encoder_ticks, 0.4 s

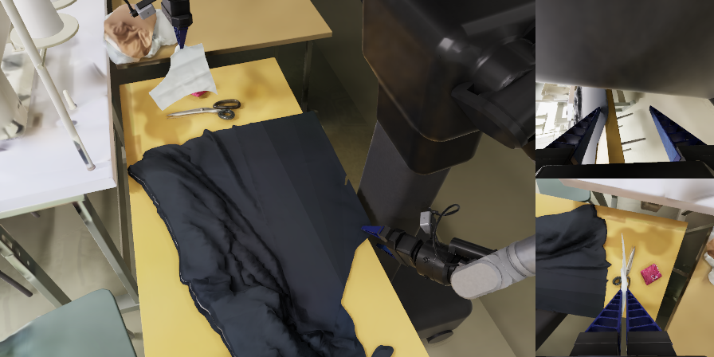R joints 73 -139 -57 -62 -129 65 -111, 429 -488 271, 14 3 -99, 21 -98 0, 9. L joints 32 29 -30 -78 -46 -43 133, 42 78 -28, 37 -81 -46, -53 22 -82, 91. Camera 463 556 904, -17 -62 -77, -96 27 0
2877,469,1396,1342,577,2790,786,9,2411,2373,1706,1162,1523,1559,3566,91

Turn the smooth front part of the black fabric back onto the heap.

2877,469,1396,1342,577,2790,786,0,2378,2420,1670,1114,1507,1560,3488,51
